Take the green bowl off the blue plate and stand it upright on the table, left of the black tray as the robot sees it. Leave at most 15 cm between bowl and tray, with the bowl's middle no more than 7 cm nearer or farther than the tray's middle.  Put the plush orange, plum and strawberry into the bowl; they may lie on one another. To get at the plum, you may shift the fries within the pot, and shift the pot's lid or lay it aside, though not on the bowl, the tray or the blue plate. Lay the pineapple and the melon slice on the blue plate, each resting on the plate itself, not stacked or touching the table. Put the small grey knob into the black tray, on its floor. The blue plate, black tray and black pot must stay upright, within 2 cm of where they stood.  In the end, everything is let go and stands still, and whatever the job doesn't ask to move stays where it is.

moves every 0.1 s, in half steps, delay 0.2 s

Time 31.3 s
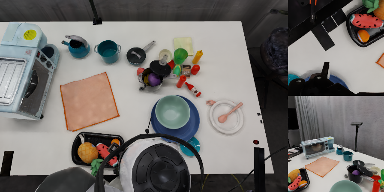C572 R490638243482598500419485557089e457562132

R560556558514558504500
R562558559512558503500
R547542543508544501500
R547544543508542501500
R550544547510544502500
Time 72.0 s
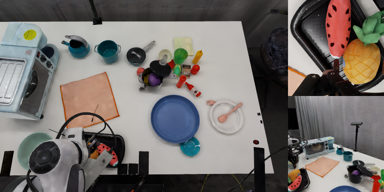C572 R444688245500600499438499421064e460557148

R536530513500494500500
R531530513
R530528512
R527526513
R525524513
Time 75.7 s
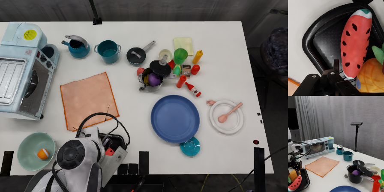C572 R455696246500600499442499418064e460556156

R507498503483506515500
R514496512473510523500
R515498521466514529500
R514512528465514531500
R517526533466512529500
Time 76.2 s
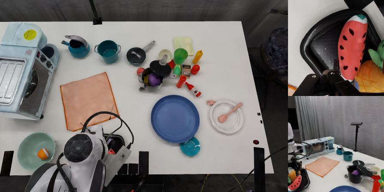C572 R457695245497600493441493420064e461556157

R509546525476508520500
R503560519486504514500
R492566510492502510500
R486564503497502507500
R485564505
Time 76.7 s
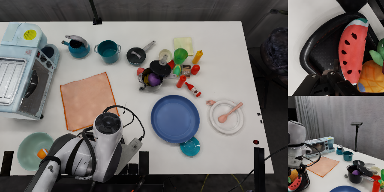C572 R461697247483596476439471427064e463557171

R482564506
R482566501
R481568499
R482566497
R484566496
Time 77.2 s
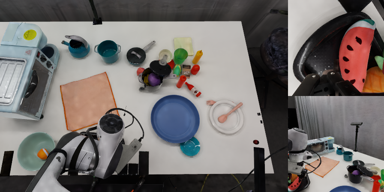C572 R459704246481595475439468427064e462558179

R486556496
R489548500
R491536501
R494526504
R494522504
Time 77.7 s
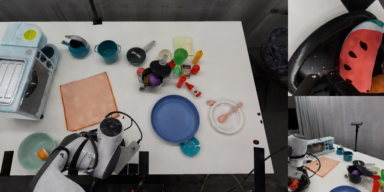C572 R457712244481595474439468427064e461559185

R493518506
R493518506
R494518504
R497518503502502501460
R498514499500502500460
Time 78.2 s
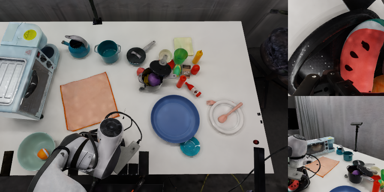C572 R457713245480595475439468427064e461560187

R500508500500500500460
R499502502500500500460
R499500502500500500460
R499498502500500500460
R500498500500500500460
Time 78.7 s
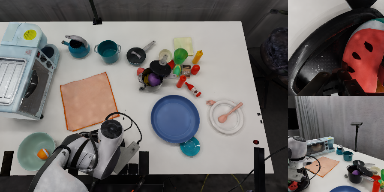C572 R457715245480595476439468428043e461560188

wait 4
R500490500
R500480500
R500452500
R500424500
R501392498
R504370495
R510380491
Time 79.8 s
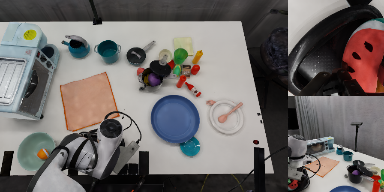C572 R456712246479595476440468427043e461559185

R514400488
R520436484498504495490
R520464483496504494490
R522482483494504493490
R521490481494504493490
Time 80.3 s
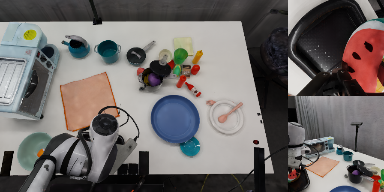C572 R454696247478595478441469426043e462556171

R521490481494504493490
R520490483494504493490
R517490485495502496490
R511490489
R506492496
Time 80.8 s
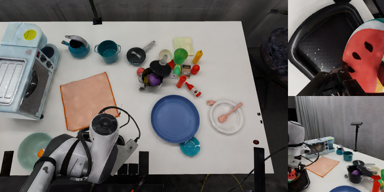C572 R455695246479595476439469427043e462556169

R501496498
hold
hold
hold
hold
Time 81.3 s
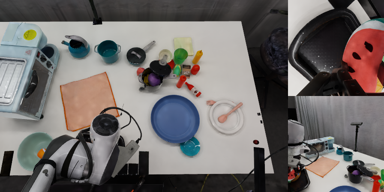C572 R457694245480595476439469428043e463556168

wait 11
R508502508500502500490
R518502514500506500490
R545502527500514500490
R569500542500520500490
R565500540500520500490
R576502547500520500490
R579502548498522499490
R588502554498522499490
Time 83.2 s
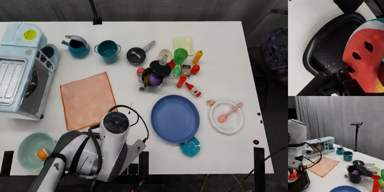C572 R463694248478595478433469432043e464556170

R569502542498518499490
R571502543497518501490
R573502544497518503490
R581500549497522503490
R565498540497518503490
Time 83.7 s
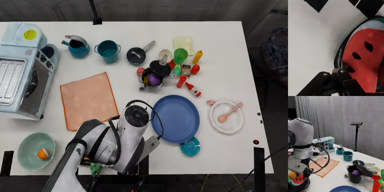C572 R476694256477596481426470440043e465558177

R567500543498518506490
R567500548498518506490
R575498553500520506490
R561498545500516506490
R566500545500516506490
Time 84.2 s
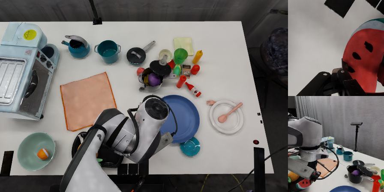C572 R488694262477596483420471447043e467559184

R569500548500516506490
R577500554500516506490
R562500543500512506490
R565500547500512506490
R570500549499512508490
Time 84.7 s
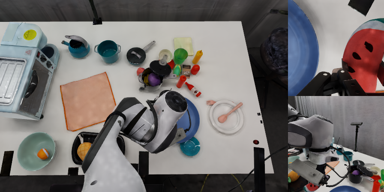C572 R502694270475596486415471456043e471563192

R581498556501514507490
R564500544501510507490
R568508546501510507490
R569516548501508507490
R564516549501508507490
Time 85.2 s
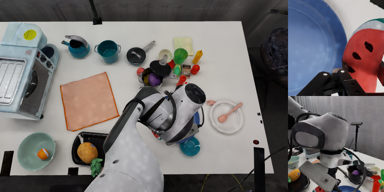C572 R514694277474596487412471463043e474567200

R561538545501506507490
R553554540501504507490
R537550531501500507490
R525554523501500507490
R516550520504500506490
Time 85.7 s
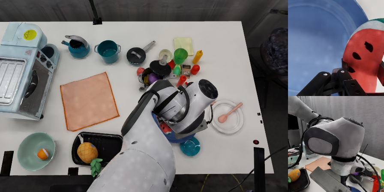C572 R524699283474596488410471467043e479573209

R509546519504500506490
R507538518507500505490
R509532519507500505490
R510528517507500503490
R510524517509500504490
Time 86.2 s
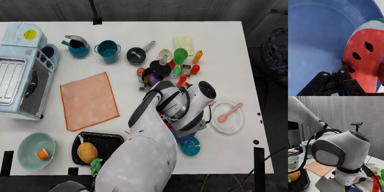C572 R525708283472595485411469468043e481579214

R508522516509500504490
R508520516509500504490
R509520515507500503490
R509520515507502503490
R506514516507502503490
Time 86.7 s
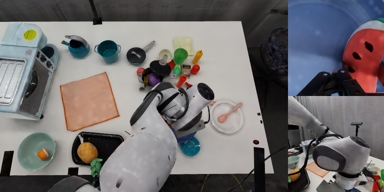C572 R525712284472595485411469467043e482581216

R506510516507502503490
R508504516507500503490
R508502516507500503490
R508502516507500503522
R507502514507502503522
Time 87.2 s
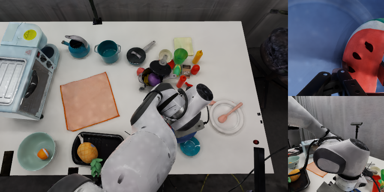C572 R525714284472595485411469467043e482582217

R508502512507502503522
R506502507506500502515
R503502503502500501505
hold
hold
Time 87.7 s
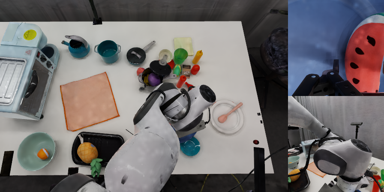C572 R527714285471595489411469467065e483582217

hold
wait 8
R503490499
R506478500
R516448504
R524418506
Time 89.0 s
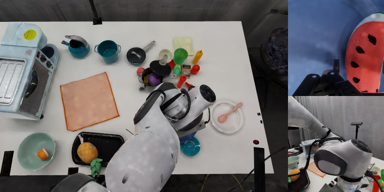C572 R526714286471595489411468466064e483582217

R527382509
R528356510
R512362529496508498510
R496378546498516495510
R474418556498528488508
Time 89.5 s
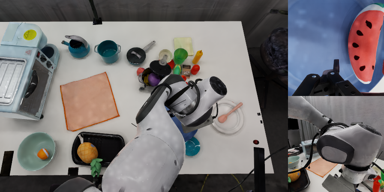C572 R531700291471595492411470467065e483580215

R461452562498536484500
R454476559499542482500
R456488558502546479500
R461492551504548480500
R464490544504550480500
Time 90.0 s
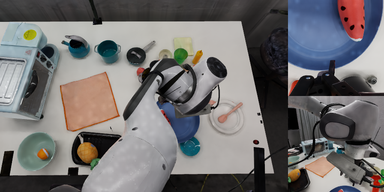C572 R526687305476597500404477484074e479577213

R466488540504550480500
R467486538505550478500
R464484539505550478500
R463486541505550478500
R461486547504548480500
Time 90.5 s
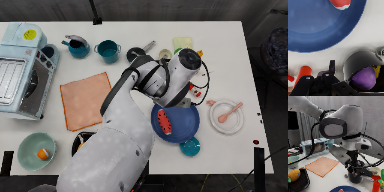C572 R519686319489599510402488514074e472577215

R464490545504544480500
R474494541503536484500
R483504536502524486500
R493508532500516489500
R501510529498510490500
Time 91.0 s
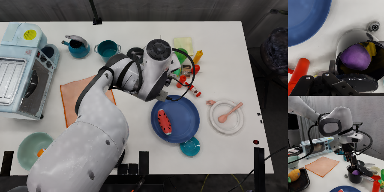C572 R510684329502599516408495539074e465577216

R504510526497508492500
R506508522497506492500
R506508518497504492500
R505508515496502494500
R503508514496502494500
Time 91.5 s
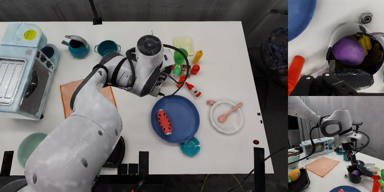C572 R507685335505598517411496544074e463580219

R501508513496502494500
R502506510495502496500
R503504503495500496500
R506502500495500496500
R506502496495500496500
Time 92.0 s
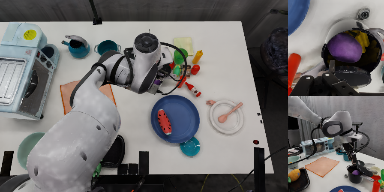C572 R506686338506598518411497545074e462582221

R507500494495500496500
R507500494495500496500
R505500493494502498500
R504502495
R502500496
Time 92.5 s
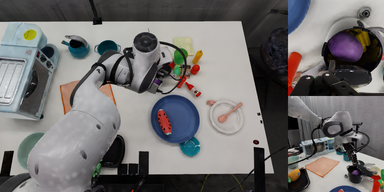C572 R507686338507598517411498545074e462582222

hold
hold
hold
hold
hold
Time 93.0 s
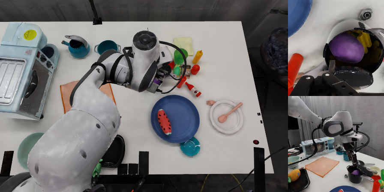C572 R507686337507599515411500546074e462583222

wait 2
R503506503500496500500
R504510506500492500500
R505516509500488500500
R505516509500486500500
R504516510502484501500
R504516512502484501500
R503516514504482502500
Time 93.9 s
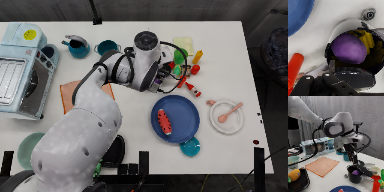C572 R508688338508599514410501544074e462584223

R504518517504482502500
R503518519504482502500
R504518521504484502500
R502518520506484502500
R500518520506486502500
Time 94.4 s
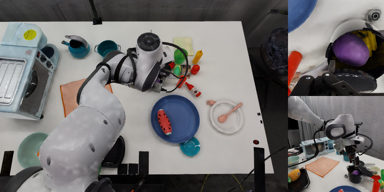C572 R509691338507599514408501538074e464586224

R499518519506488502500
R498518521506490502500
R498520521507492503500
R498520521507492503500
R499522519507492503500
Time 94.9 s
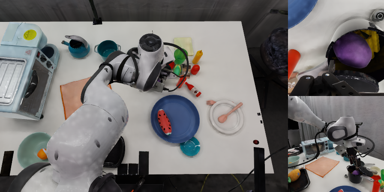C572 R510694339507599513406502534074e465588226

R499522519507494503500
R496520520507494503500
R496520520507494503500
R493520521507494503500
R494520519509494504500
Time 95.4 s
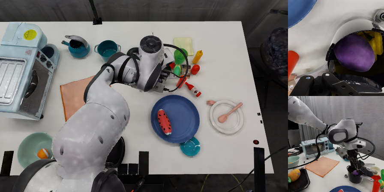C572 R511698340507599512406502533074e466590228

R494518519509494504500
R494518519509494504500
R494520519508496506500
R494520519508496506500
R496520520508496506500
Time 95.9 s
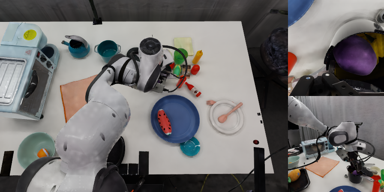C572 R511701340507599513406503533074e466592229

R496520520507494503500
R495520517507494503500
R495522517507494503500
R495520517507494505500
R496522516504496506500
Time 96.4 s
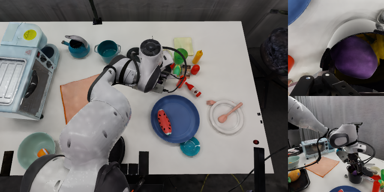C572 R511704341507599512406503533074e466594230

R496520516501496507500
R495522513499496508500
R492520510499496508500
R490520509496496509500
R491522507494496510500
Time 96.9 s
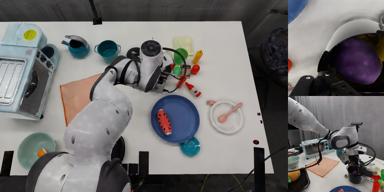C572 R512708342507599511406503533074e467597232

R490516509496496509500
R492512510499496508500
R491506511501496507500
R490504509503496508500
R490504509504496506500
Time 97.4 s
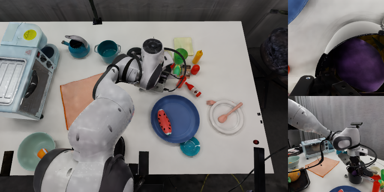C572 R512710341505600506405503532074e468600234

R489504506504496506500
R489504506504496506500
R491504505503498503500
R494504504
R497502503
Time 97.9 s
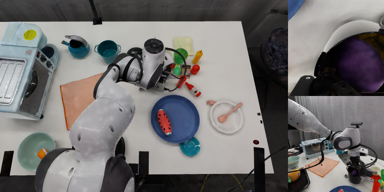C572 R511711342503600507405501531074e468601234

R497502503502500501460
R499502502502500501460
R502502501500500500460
R504502502501500498460
R504500500501500498460
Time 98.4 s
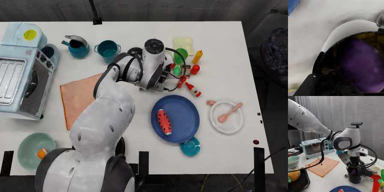C572 R510711342502600508405499531060e469601234

R504500500501500498460
R503500499500500500460
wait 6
R500494496
R497486492
R494476489
R489466485
R486452481
R483442478
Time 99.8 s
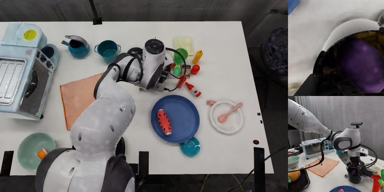C572 R510711343502600508405499531059e469601234

R483434473
R480430470
R478430465
R476430459494498498490
R475432455493498497490
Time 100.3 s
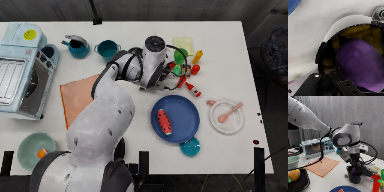C572 R510704343501599511405498531059e468597232

R476432449493500497490
R468424437493500497490
R463416428493502497490
R451408414493502497490
R444404405493504497490
